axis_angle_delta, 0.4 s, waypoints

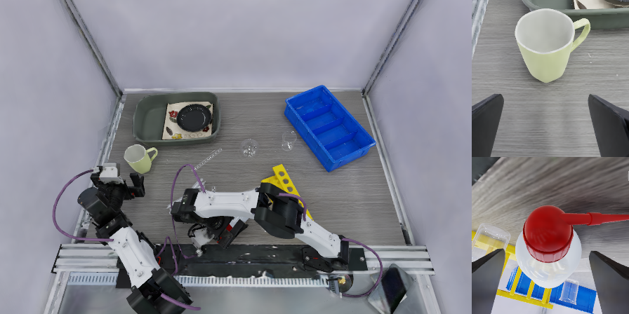R 122 20 37, 4 -38 -92, 66 70 -26, 86. L 238 386 128, 97 1 -24, 1 -100 -1, 86. Camera -171 -10 951, 51 3 -86, 1 -100 -2

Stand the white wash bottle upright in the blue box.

right position: 0.0 -0.2 -1.0; rotation: -0.77 -0.63 -0.05 1.7; gripper: 4.5
left position: -0.4 0.0 -0.2; rotation: -0.52 0.86 0.01 1.9; gripper: 8.6
